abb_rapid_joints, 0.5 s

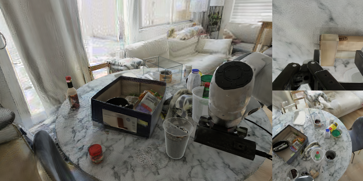R joints -7 -3 19 -166 -70 150 146, 315 5 51, 16 -45 -88, 94 35 -1, 56. Camera 120 519 491, 71 -53 -46, -62 -79 -3
MoveAbsJ [-7.1,-3.0,18.7,-166.3,-69.7,149.8,145.8], vmax, fine, tool0;
g_MoveTo 55.9;

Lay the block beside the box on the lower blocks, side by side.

MoveAbsJ [-3.9,-11.2,16.6,-161.0,-49.1,146.0,122.3], vmax, fine, tool0;
g_MoveTo 64.5;
